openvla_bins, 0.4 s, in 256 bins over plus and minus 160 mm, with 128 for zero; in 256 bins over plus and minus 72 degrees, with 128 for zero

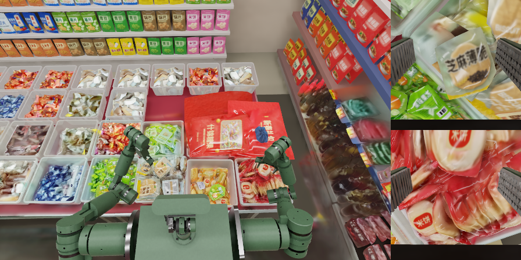R 408 228 1270, 2 51 86, 92 33 -22, 82. L -294 183 1317, 4 52 86, 76 54 -36, 77. Camera 1403, 0 -55 -83

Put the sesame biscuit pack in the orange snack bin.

128 128 128 128 128 128 255 121 152 124 124 110 106 215
